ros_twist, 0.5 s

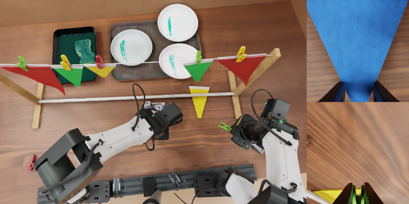R 188 -302 73, 23 19 -95, -81 58 -8, 12. L 204 -20 33, 12 -5 -99, -3 -100 5, 29. Camera 50 -6 853, 32 -2 -95, -5 -100 0

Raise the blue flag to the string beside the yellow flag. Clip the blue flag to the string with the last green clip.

right_twist: {linear: {x: 0.038, y: 0.077, z: 0.110}, angular: {x: -0.16, y: -0.56, z: 0.77}}
right_gripper: {position: 0.000}
left_twist: {linear: {x: -0.004, y: 0.022, z: 0.033}, angular: {x: -0.02, y: -0.58, z: -0.04}}
left_gripper: {position: 0.014}
